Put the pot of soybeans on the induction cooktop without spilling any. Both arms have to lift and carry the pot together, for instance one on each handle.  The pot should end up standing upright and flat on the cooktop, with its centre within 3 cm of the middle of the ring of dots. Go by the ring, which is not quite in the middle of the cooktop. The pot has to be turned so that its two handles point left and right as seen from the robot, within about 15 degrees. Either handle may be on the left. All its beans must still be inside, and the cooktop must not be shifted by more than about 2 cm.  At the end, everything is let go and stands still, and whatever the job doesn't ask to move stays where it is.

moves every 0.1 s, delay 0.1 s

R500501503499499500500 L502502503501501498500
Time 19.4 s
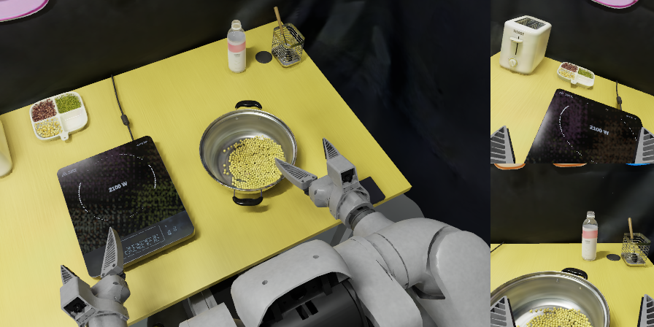C558 R534722398461534585590498543119e584685242 L415727339460537584579468552119e502685200

R500503505498497501500 L503503506501503496500
R498505511496494501493 L508509514502506490493e475524502
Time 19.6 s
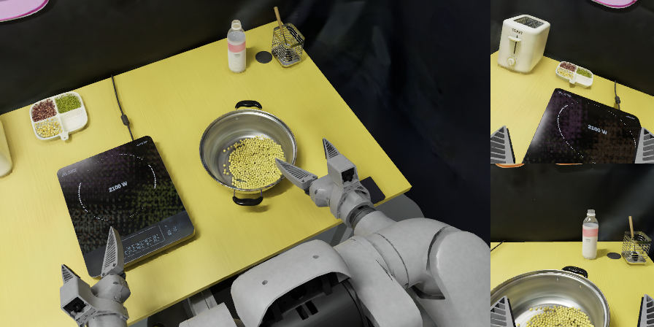C558 R534722399459535584590499544119e584687243 L416728340461537584579467551119e501686200

R498508517494492501493 L512511522502508486493e465536508
R495507521494492501488e511553552 L516514526500510486489
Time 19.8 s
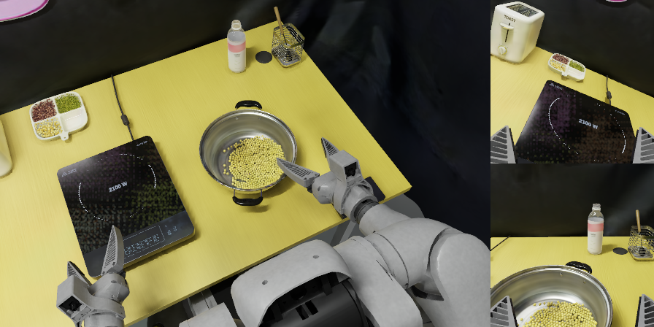C558 R534725401455539581588501548114e585694248 L418730343468539586578459547113e496691201

R494508522494492500491e514549559 L518513529499510486492
R494509521494492499488 L518512530497508487488
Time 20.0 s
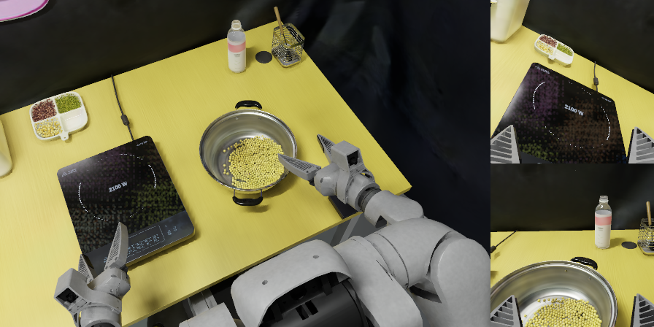C558 R534727405451543576585505553105e587704258 L422734347479543588576451542105e490700206

R495508522494493499491 L518511530496507488492e467546549
R495508522493493499486 L519509530496507488487e455535538
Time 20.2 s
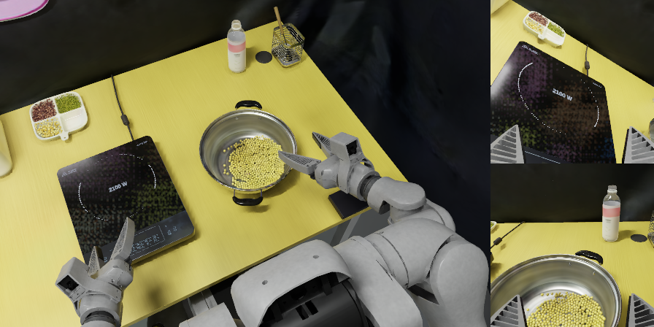C558 R533730408447547571582507557096e589712271 L426737352489548587573444540096e484710216

R495508523493494499490 L518511528494507490490
R495508523494495498487 L518513526492506491486e439518524
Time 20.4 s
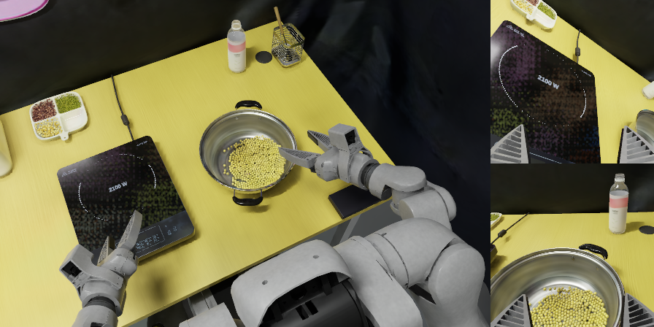C558 R532732412444551565579510560085e591717283 L431739358497551586570439538086e476716222

R496508523493495497491e516505561 L521514527490506490491e433512523
R496508522493495497486e517500562 L522514527489506490487e427505522
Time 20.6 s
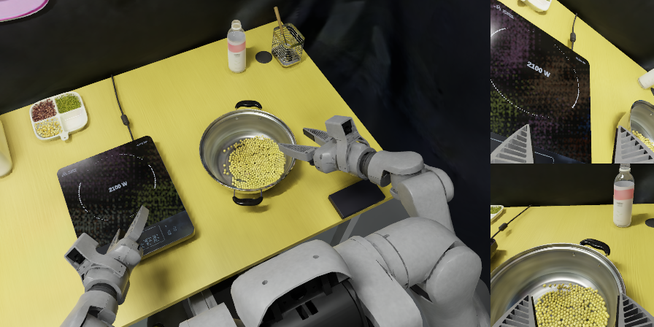C558 R532734415443554562578511562078e592720292 L434741361502554584568437538079e469719225

R501509525494495495490 L521515526488505491491e406486510
R498509523493495496488 L516513523488504494488
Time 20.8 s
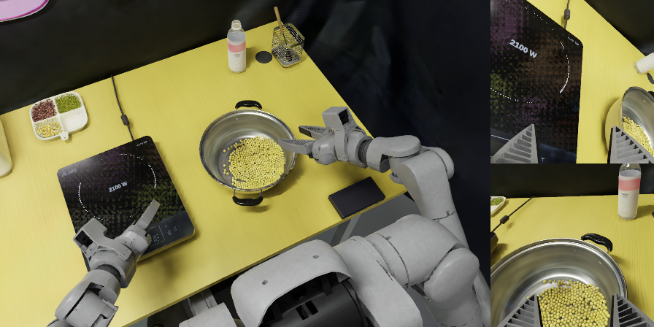C558 R531737420442560555575514564065e597719307 L443743368513560579563434540067e450719230

R496508522492495496493 L515512520488503496492
R501510524493496495491 L513510520488502498490e399436534
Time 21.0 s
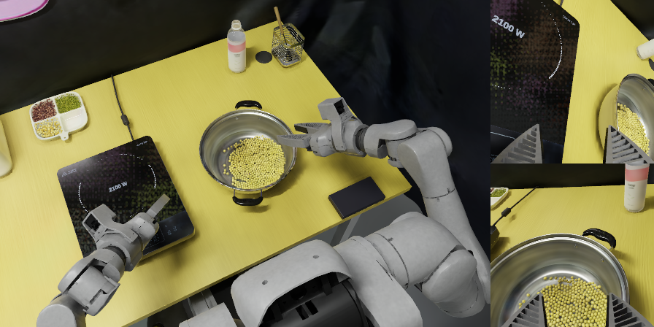C558 R529739424440564549573517566057e600717318 L449746373520565573561433543058e430712232

R502509526493496494494 L511507520488501500494e414432550
R499507524492496495494e514469550 L508503523489500502494
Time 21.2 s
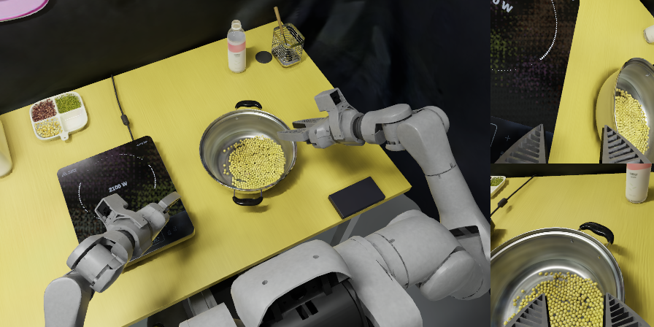C558 R529742428441569543571519568051e605712328 L456749376524571566559435548051e412700240

R503506528493497494500 L506498527491499503500
R502504528493496495500 L505491531493497505500
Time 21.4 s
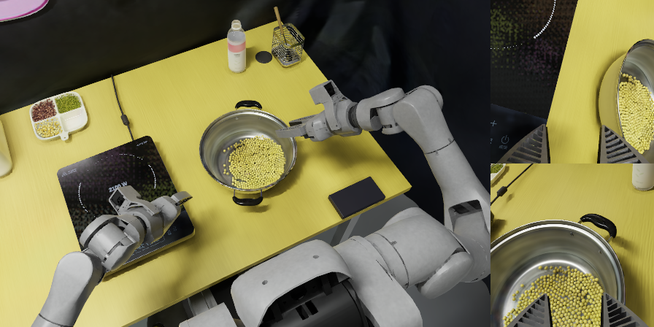C558 R528745432443574536570521568047e607706338 L463753378526577558559440553048e400689254

R499502526493496496500e505462545 L507487534494496506500e474431589
R502501529494496495500e504458543 L512485537495494509500e488420607
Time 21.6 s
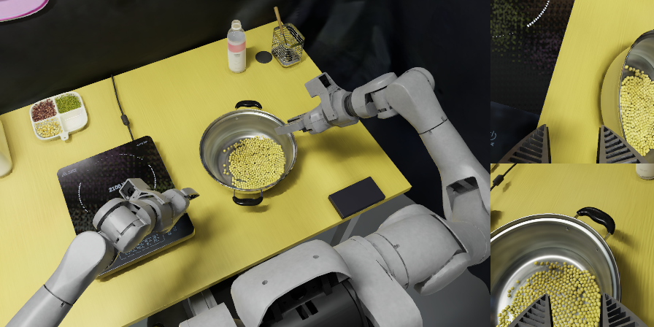C558 R527748435443578528568524570046e608700347 L466754381525581553560444557047e394680267

R505499533494497495500 L516485539495493513500e507408624
R503491527 L507484533497494512500e512419599
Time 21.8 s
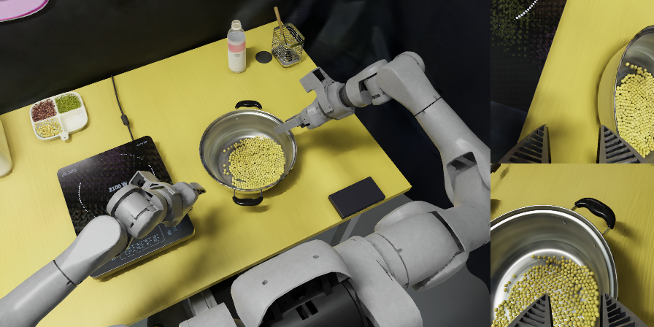C558 R527751438446582520566526570046e608693355 L471755383523584549560448561047e392671281

R500487525499499500500e497475523 L502487533499492517500e532414605
R499502516496496499500e493476524 L501488534501491519500e551420600
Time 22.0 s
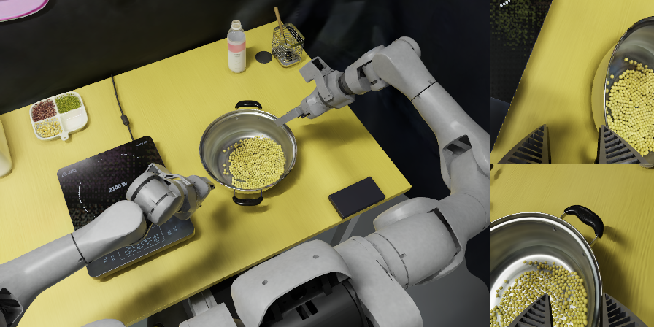C558 R528751442447583518566527570046e606689360 L475756386517587546560454565047e395661298

R502492526498498499500 L504485534503493517500e559436581
R497491523498498500500 L511483530505496513500
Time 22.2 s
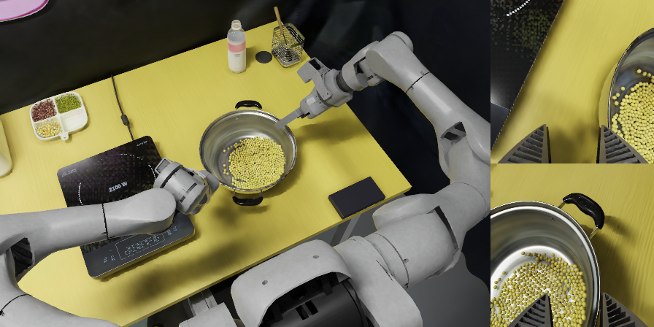C558 R529753444448584513564529571046e605685365 L475756390503589545561462570047e405648316

R495495517497498500500 L512494516503497510500
R494495515498498501500 L511500509502497508500
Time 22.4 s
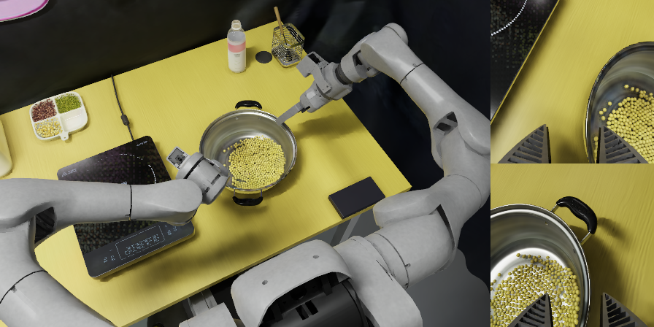C558 R529753447448585510564530571046e602683368 L476754395496588548562465570047e413642325

R494495512499498501500e491489512 L508500508502497507500
R496497509e494490510 L506501505501498505500e534487516
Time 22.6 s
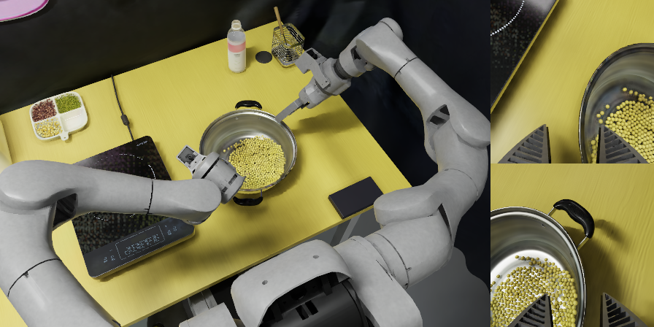C558 R528754449449586507562532571046e599681371 L479754397489587549562468572047e424638331

R497493510500500501500 L504500503500499503500
R498498506 L503498506501499503500
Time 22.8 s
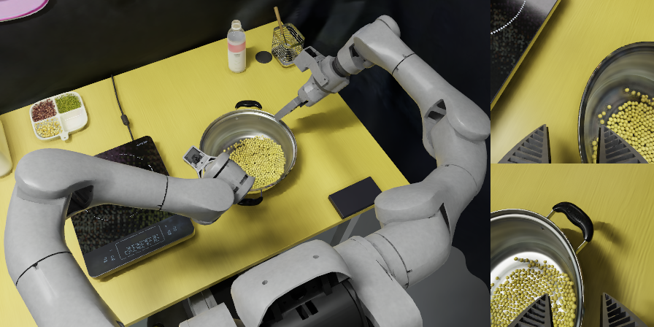C558 R528754451448585506562532572046e598680373 L480755397486586548562470572047e430636334

R497500505499499501500 L502500505501498504500
R498502505498498500500 L502502503501498505500e527495509
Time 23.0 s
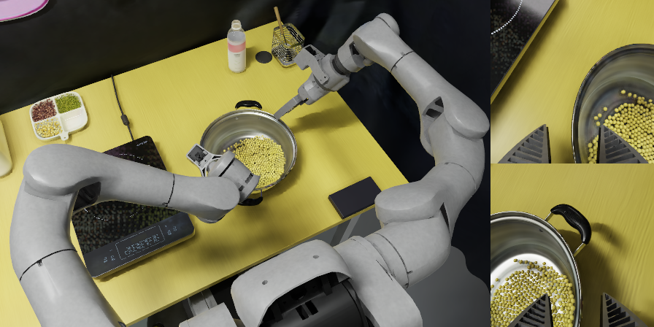C558 R528754452448585505562533571046e596679374 L481755398483586549562470573047e434635335

R497501506 L502502503501498505500e528495508
R495497506500499501500 L503499505502499503500
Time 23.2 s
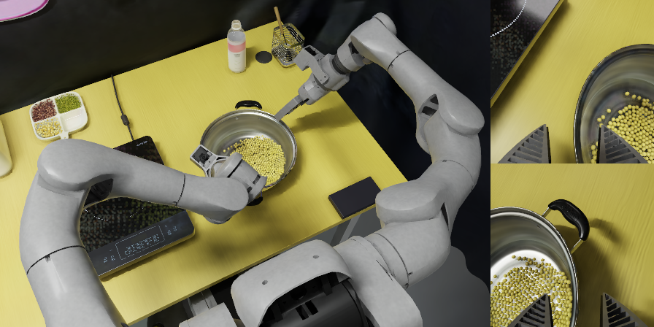C558 R528755452449586503561534571046e595679375 L481756398480585549562472574047e438635337

R498499502e500494503 L501500502
R498499501e502495502
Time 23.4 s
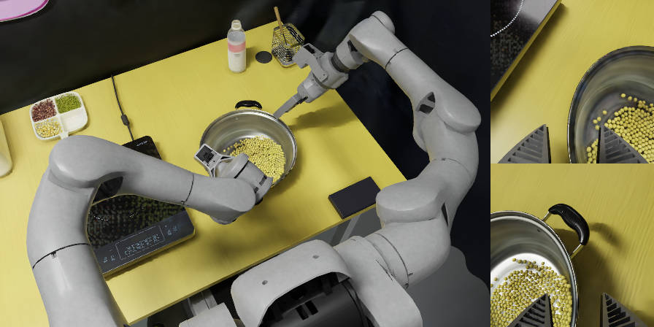C558 R528755453448586503561534572046e593679376 L482755399478584550562472573047e441634338

R501496506
R500498503
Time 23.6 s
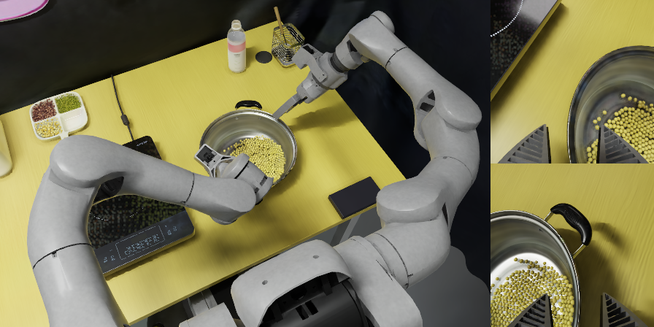C558 R527755453448585502560535572046e594678376 L482755399478584550562472573047e442634338

hold
hold
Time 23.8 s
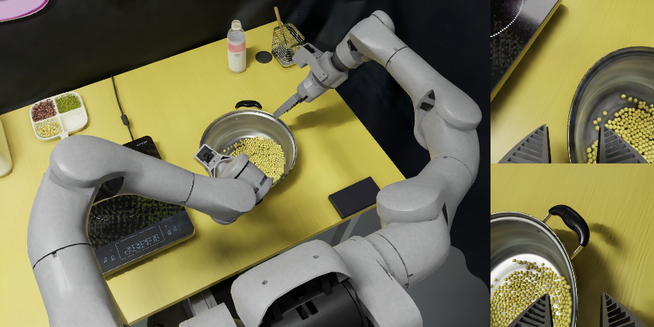C558 R527755453448585503561534572046e594678376 L481755399478584550562472574047e442635338

hold
hold
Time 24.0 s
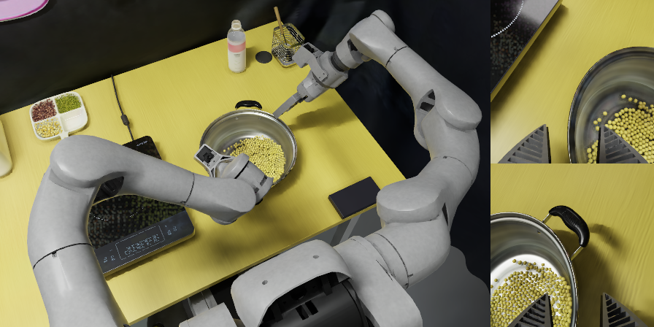C558 R527755453448585503561534572046e594678376 L481755399478584550562472574047e442635338

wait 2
R498507496 L501508501
R497514494 L502515503
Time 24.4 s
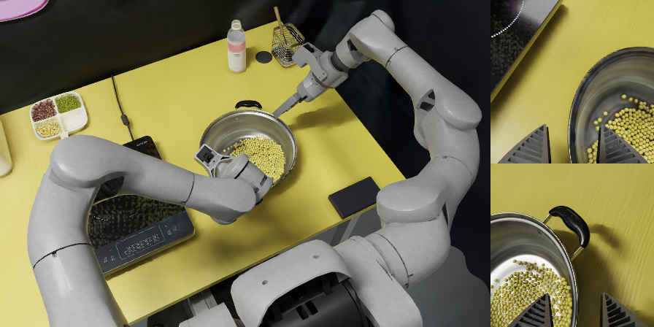C558 R527755453448585503560534572046e594678376 L481756399478584550562473574047e442635338

R493522495 L503522508
R488527497 L502526512
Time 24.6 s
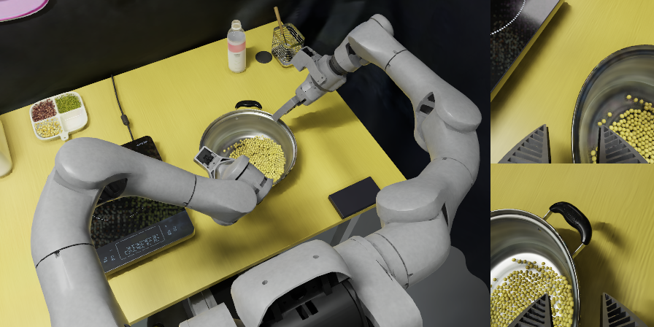C558 R526758452448585503560534572046e594679376 L480760400477584549561473574047e443638338

R487524497500500500493 L501524510500501499493
R489520498500500501493 L502520508500501499493
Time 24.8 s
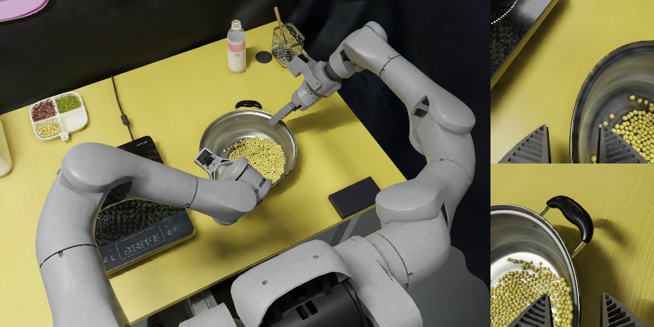C558 R524763452448585503560534572044e592682375 L480765402477584549561473574045e443641339

R494511499500500501486 L502511505500501500486
R499505499499500500486 L503503502500501500486
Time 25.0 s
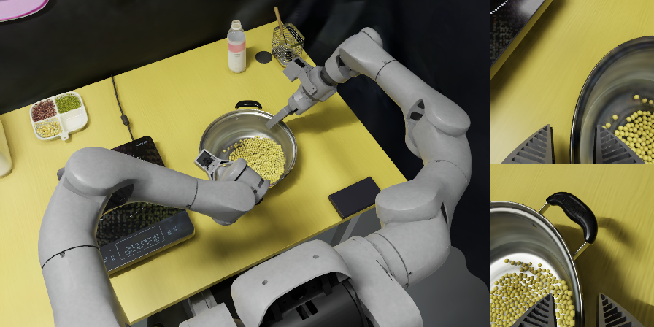C558 R522766452447585503560535572036e591683375 L480768404477584549561473575036e444644339

R501502500500500499486 L504500501500501500486
R500500500500500500486 L503500501500501500486
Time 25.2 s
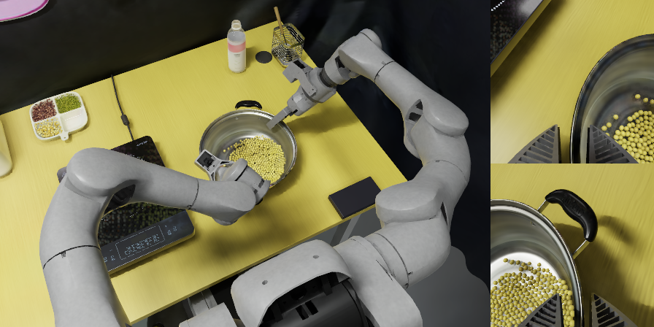C558 R522767452447585503560535572025e590684375 L480768404477584549561473574026e444644339

R500500500500500500488 L503500501500501499488
R500500500500500500491 L502500500500501499492
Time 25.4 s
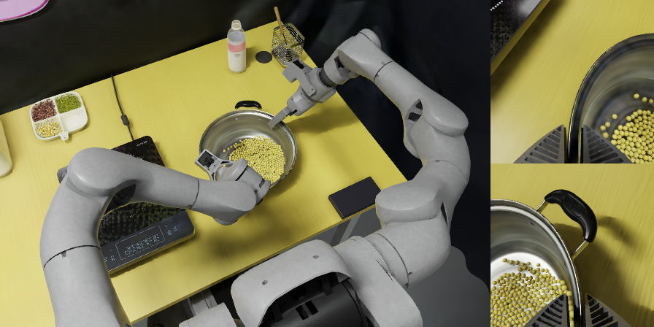C558 R522767452448585503560535572011e590684375 L480769404477584549561473574013e444644339

R500499499500500500493 L502500501501500500492
R500499499500500500495 L502500501501500500495
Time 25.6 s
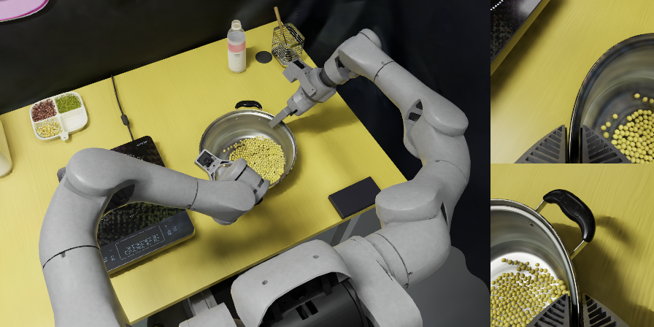C558 R522767452448585503560534572009e590684375 L480769404477584549561473574012e444644339

R499500499500500500495 L502499501500501500495
R499496499 L501495501
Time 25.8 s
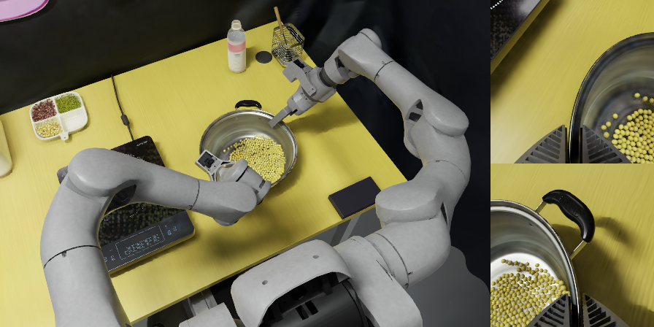C558 R522767452448585503560534572009e591683375 L480769404477584549561473574012e444644339

R500492499 L501490501
R499479499 L500478502
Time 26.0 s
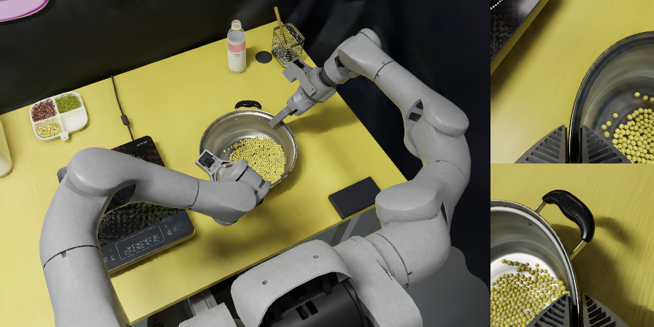C558 R522766452448585503560534572009e591683375 L480768403477584549562474574012e444643339

R499469500 L499468504
R496464500500501501491 L495463504502501499490
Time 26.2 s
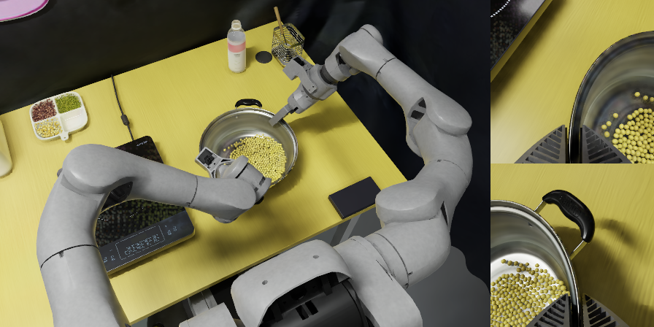C558 R522762451448586503560534572009e592682375 L480764403477585548562474574012e443640339

R494463498500502501491 L491462504
R493470497500503500491 L488469504501502500490
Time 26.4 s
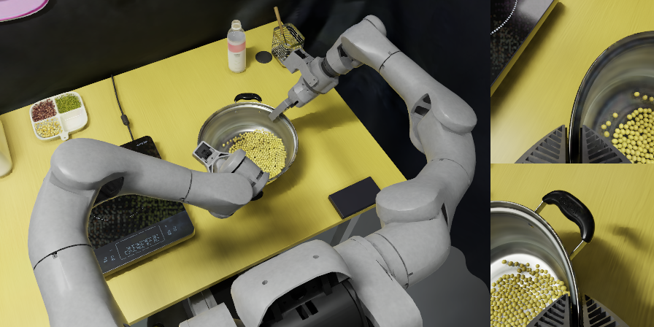C558 R521757451448585503561535571009e592680376 L480759403478585549562474574012e441637338

R493479496500503500491e506489502 L487476504501503500490
R495491496e506491501 L491487502
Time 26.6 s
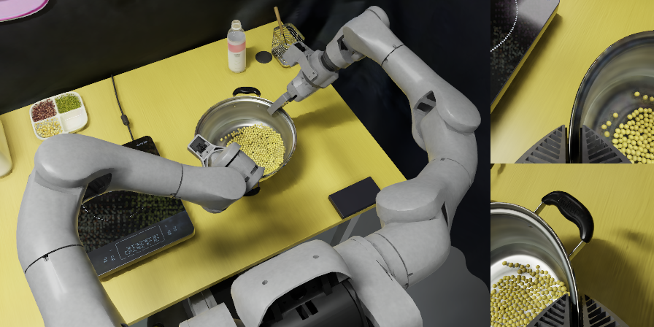C558 R520750450448585504563535570009e593678377 L477752403479584549564474572012e437631336

R499494501 L498492505
R500497501 L500495505
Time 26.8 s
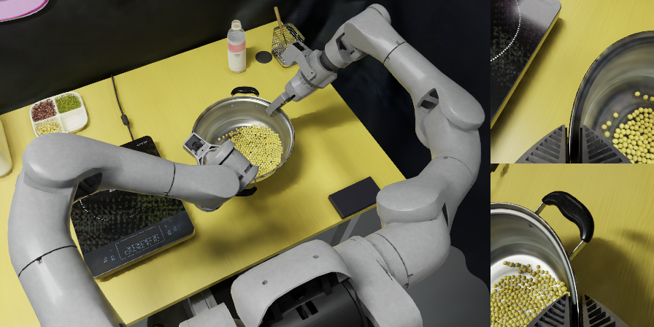C558 R519748449448585504563535569009e594676377 L476751402480585549565474572012e435629335

R500499501 L500496504
L500496504
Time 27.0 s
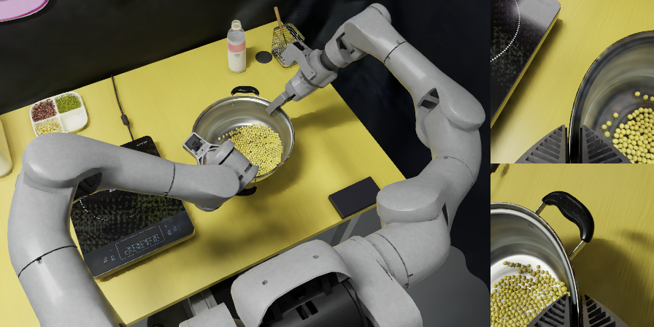C558 R519748450448585505563535569009e594676377 L476751403480585549565474572012e435629335

L500496504
L500497504
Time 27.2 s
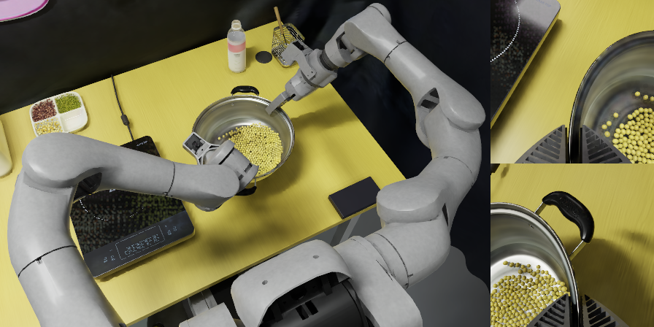C558 R519748450448585505563535569009e594676377 L476750403480584550565474572012e435629335

L500497503
L500497503
L501498502
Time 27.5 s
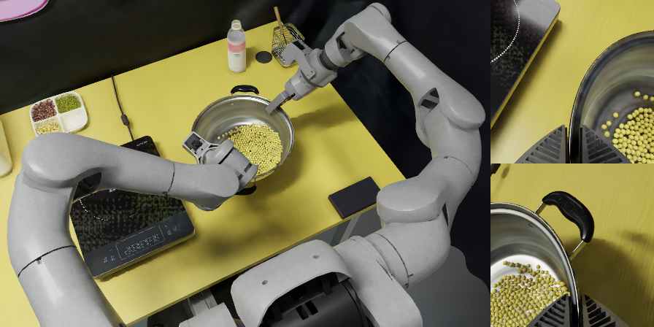C558 R518748450447585505563535569009e594676377 L476750403480584550565473572012e435629335

R501501499 L501499502
R501501499 L501499502
R501501499 L501499502
L501499502
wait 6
R498501497500501499491 L495499501500501500490
R495501495500502499491 L490499501500502500490
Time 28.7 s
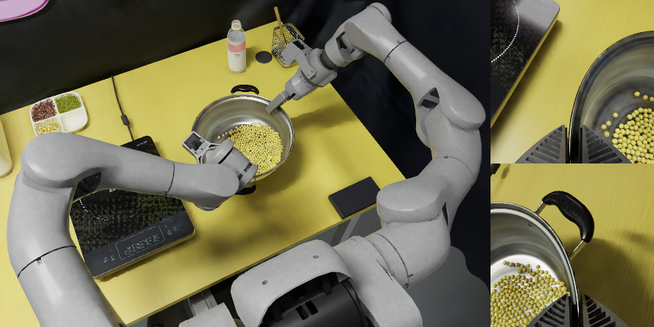C558 R518748450448585506563535569009e594676377 L476750403480584550565473571012e434629335

R488502489499505500491 L479500500500505500490
R482504484499507500491 L470501499500508500490
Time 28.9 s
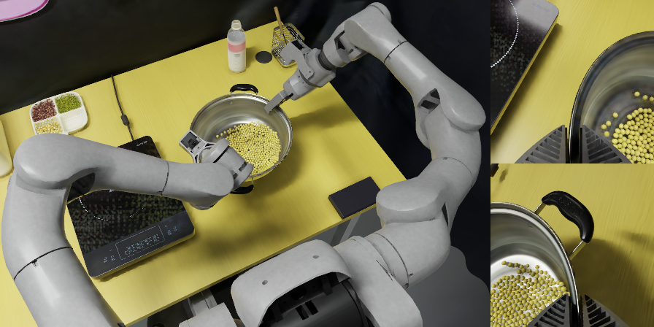C558 R517747450448585508566534567009e594677376 L473749404481584551566473570012e431628333

R479507478499507500491e506510492 L465501496499508500490
R479509476498507499492e511505491 L464501496499508500490
